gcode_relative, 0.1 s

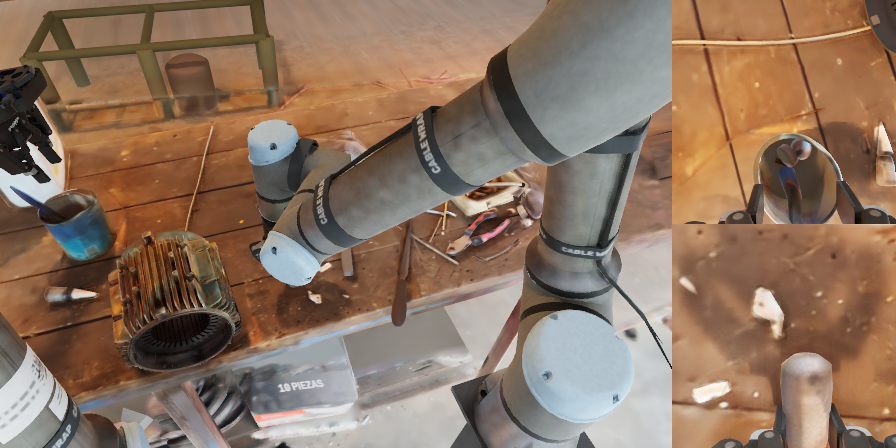R 393 -73 23, 1 0 -100, -9 100 0, 30. L 602 310 206, -5 -21 -98, -97 26 0, 52. Camera -127 -3 715, 64 -21 -74, -30 -95 0

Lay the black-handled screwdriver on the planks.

T1 G91 G1 X-0.3 Y-0.2 Z0.1 A0.0 B0.0 C0.0 S42.7
T2 G91 G1 X0.0 Y0.0 Z0.0 A0.0 B0.0 C0.0 S52.3
